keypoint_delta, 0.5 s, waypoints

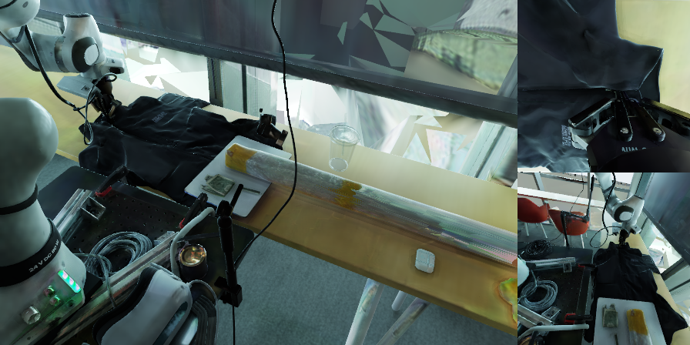R -498 699 1036, -1 100 0, -90 -1 44, 7. Camera 745, 0 67 74, 100 0 0

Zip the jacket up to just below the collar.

R476506519497500501509501495
